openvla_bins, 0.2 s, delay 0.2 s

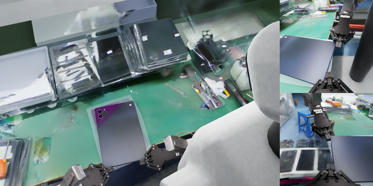R 7 241 818, -91 35 21, -21 -85 49, 0. L -99 262 805, 79 -26 55, 53 74 -41, 0. Camera 846, 0 -52 -85

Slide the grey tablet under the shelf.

127 120 133 129 131 133 2 129 122 132 128 125 123 2
